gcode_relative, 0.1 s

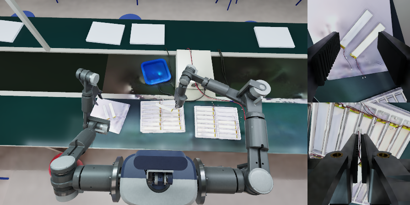R 469 -136 152, -1 0 -100, -94 -34 1, 3. L 490 402 174, 1 0 -100, 91 -43 1, 45. Camera -19 22 1275, 42 0 -91, 2 -100 1

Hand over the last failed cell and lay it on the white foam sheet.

T1 G91 G1 X-12.2 Y15.1 Z1.0 A-0.1 B0.1 C-1.1 S0.0
T2 G91 G1 X0.0 Y0.0 Z0.0 A0.0 B0.0 C0.0 S46.8
